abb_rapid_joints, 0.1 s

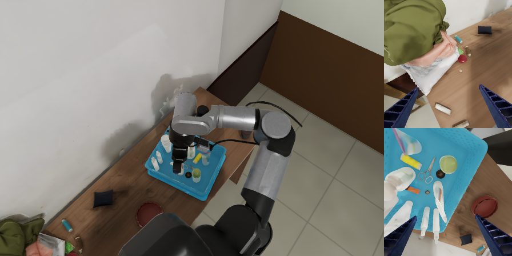R joints -80 -92 60 -109 69 -84 -94, 337 -268 168, -4 13 -99, -69 72 13, 103. L joints 65 51 68 -131 125 53 137, 245 402 204, 73 -35 -59, -43 -90 0, 103. Camera 25 -61 1063, 37 -34 -87, -70 -71 -2
T_ROB_R: MoveAbsJ [-80.5,-91.9,59.9,-109.2,68.9,-83.5,-93.8], vmax, fine, tool0;
T_ROB_R: g_MoveTo 103.4;
T_ROB_L: MoveAbsJ [64.8,51.2,68.3,-130.6,125.5,52.7,137.3], vmax, fine, tool0;
T_ROB_L: g_MoveTo 103.4;

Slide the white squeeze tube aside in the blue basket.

T_ROB_R: MoveAbsJ [-88.0,-90.7,66.8,-110.0,70.8,-84.0,-99.1], vmax, fine, tool0;
